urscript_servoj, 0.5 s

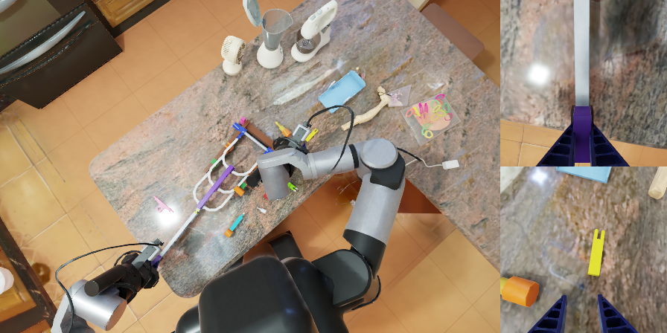R joints -69 -66 74 -124 -45 109 42, 365 -355 59, 33 -64 -69, -85 -52 7, 28. L joints 9 76 14 -146 82 87 105, 210 270 65, 9 -23 -97, -90 -44 2, 14. Camera 223 -84 960, 15 -7 -99, -43 -90 0
servoj([-1.2067, -1.1572, 1.2912, -2.1640, -0.7840, 1.9076, 0.7352]) # right
rq_move(186) # right
servoj([0.1611, 1.3187, 0.2524, -2.5429, 1.4389, 1.5109, 1.8386]) # left
rq_move(221) # left

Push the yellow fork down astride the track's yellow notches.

servoj([-1.3065, -1.1455, 1.4488, -2.1160, -0.8211, 1.8755, 0.9259]) # right
rq_move(255) # left
